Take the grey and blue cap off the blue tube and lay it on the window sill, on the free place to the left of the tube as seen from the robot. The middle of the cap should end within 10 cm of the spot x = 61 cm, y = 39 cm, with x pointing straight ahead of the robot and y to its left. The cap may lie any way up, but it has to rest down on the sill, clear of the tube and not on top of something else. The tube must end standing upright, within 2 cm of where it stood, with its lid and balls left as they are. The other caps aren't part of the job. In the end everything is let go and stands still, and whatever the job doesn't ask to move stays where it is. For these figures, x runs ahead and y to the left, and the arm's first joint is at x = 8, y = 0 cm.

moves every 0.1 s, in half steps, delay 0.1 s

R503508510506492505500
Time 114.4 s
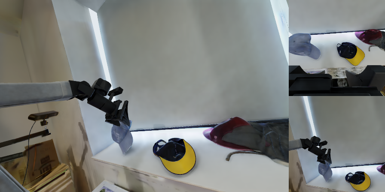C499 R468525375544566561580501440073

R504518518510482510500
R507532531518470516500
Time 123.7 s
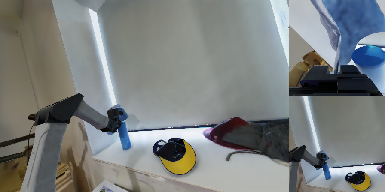C499 R416540435443513581573553543005

R462524496480508451495
R471538492475510448495
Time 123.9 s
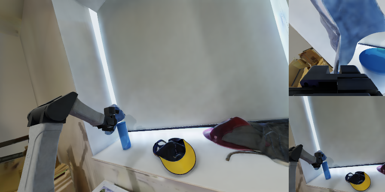C499 R409538436445522581579544541005

R479554484470514447495
R487562477468514447495
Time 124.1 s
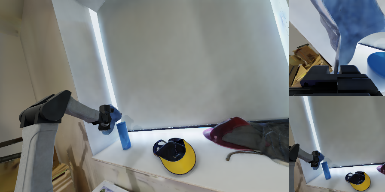C499 R405539436450532580585536538005

R491566470466516446495
R495558468469514445495
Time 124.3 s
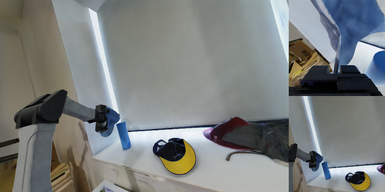C499 R402543434457545578590528534005

R500554464473514444495
R504548462473514444495
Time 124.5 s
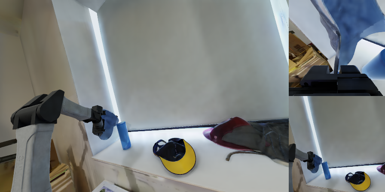C499 R400546433462553576593521531005

R510548465475514445495
R513546467475514445495
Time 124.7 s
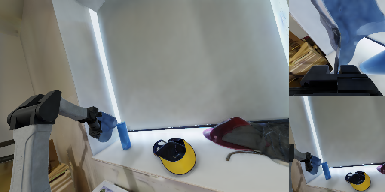C499 R398549429473563573596508528005

R519552472475514445495
R521562473473514444495
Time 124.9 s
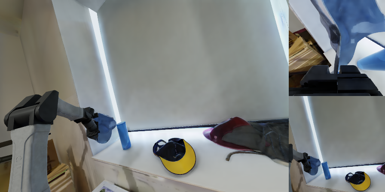C499 R397549427483569571596497526005

R526578480469514443495
R530590481466514443495
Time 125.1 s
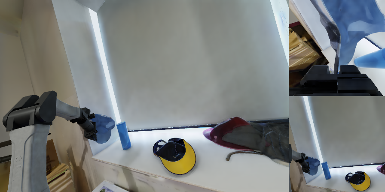C499 R396550427490572569596489525005

R537594488464514442495
R541588493466514443495
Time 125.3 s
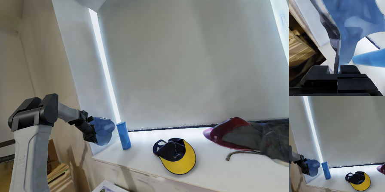C499 R396556426501577564595478524005

R543582503469514443495
R542580508469512443495
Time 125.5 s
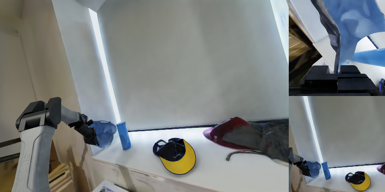C499 R399560427514580559592468522005

R538576509470508447495
R531572509471506452495
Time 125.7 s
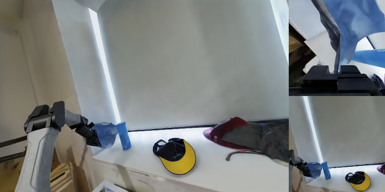C499 R401564429527580553588457521005

R525566504472502461495
R517550498478500473495
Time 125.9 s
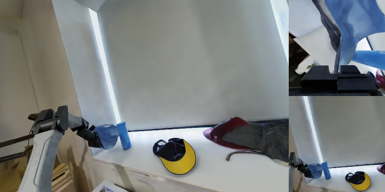C499 R404569431539579547582447521005

R508548493483498482495
R500548490487496490495
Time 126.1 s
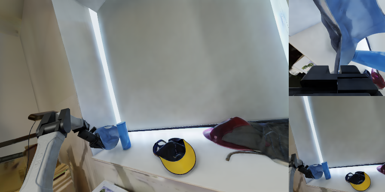C499 R406570431542579545580444522005

R498552493491496493495
R498558493489494494495
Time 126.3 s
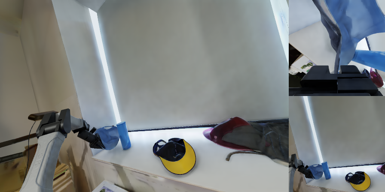C499 R406570431543578545580444522005

R498564493489494494495
R496570492489496494495
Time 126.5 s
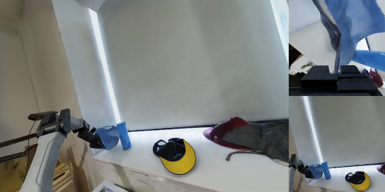C499 R406570431543578545579443522005

R496572492488496496495
R496566492490494497495
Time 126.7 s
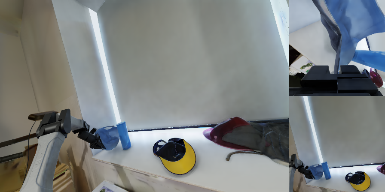C499 R406572431544578545579443522005

R493560492490494497495
R493556492490494497495
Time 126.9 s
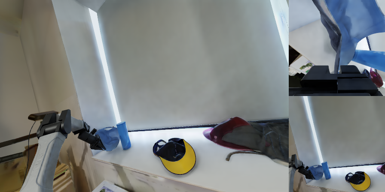C499 R406573431544578544579443522005

R494550495491496498495
R494550495491496498495
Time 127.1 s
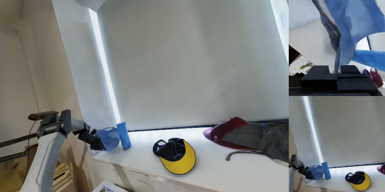C499 R406573431544578544579443522005

R494546495491496498495
R495532494493496499495
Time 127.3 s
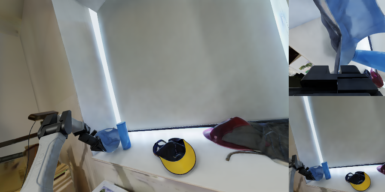C499 R406576431545578543578442523005

R492514497
R492500501
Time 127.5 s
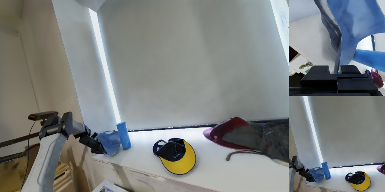C499 R406580430545579541578442526005

R494494505
R495494504
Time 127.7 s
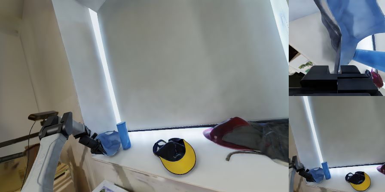C499 R406580430545579541578443526005

R495494504
R495494504
R495494504
R496494505
R498494503
R498494503
R498494503
R498494503
R498494503
R498494503
R498494503
R499494504
R499494504
R498494503
R498494503503500500514
R498492503503500500512
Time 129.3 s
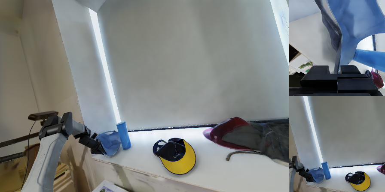C499 R406580430545579541578443526005

R496490499503500500526
R506488489498504499510
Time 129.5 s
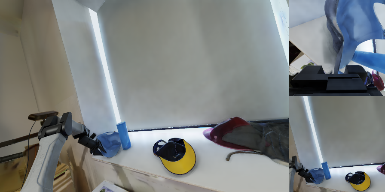C499 R403580431542579544578443528021

R514472475497508498514
R511456466495510496500
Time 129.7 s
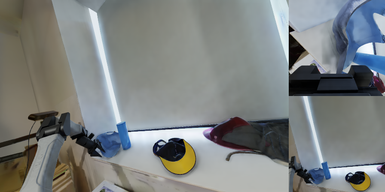C499 R400579431541579546577443529032

R501428450495510496511
R489408436494512495507
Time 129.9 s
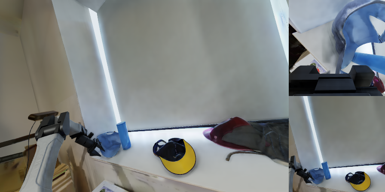C499 R399577431540579546577444529038

R487400429494512495512
R492400428492514494507
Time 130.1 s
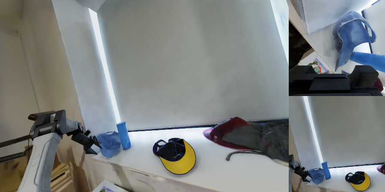C499 R394569429538579548578444529045

R512422433489516491509
R527444440487518487500
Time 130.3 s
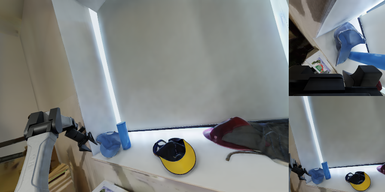C499 R388558425536579550579446529052

R540476448485518486500
R548494454485518486500
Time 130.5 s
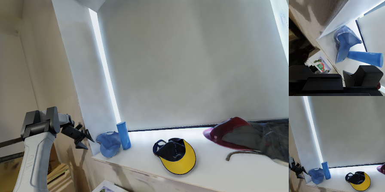C499 R387555424536579550579446529054

R549502462487516487500
R546500470490516490500
